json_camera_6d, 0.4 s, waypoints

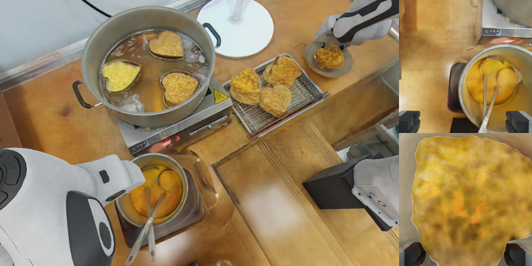R 607 -395 1032, 0 33 94, -99 -13 4, 75. L -202 144 478, -1 35 94, 87 -47 18, 78. Camera 928, 0 -33 -95
{"right": {"position": [0.607, -0.395, 1.032], "rotation": [-0.133, 0.935, -0.327, -0.991, -0.126, 0.044], "gripper": 0.075}, "left": {"position": [-0.202, 0.144, 0.478], "rotation": [-0.501, -0.814, 0.296, 0.865, -0.466, 0.183], "gripper": 0.078}}

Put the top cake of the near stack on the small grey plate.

{"right": {"position": [0.612, -0.398, 1.051], "rotation": [-0.101, 0.940, -0.326, -0.995, -0.095, 0.033], "gripper": 0.073}, "left": {"position": [-0.202, 0.145, 0.478], "rotation": [-0.501, -0.813, 0.296, 0.865, -0.466, 0.183], "gripper": 0.078}}
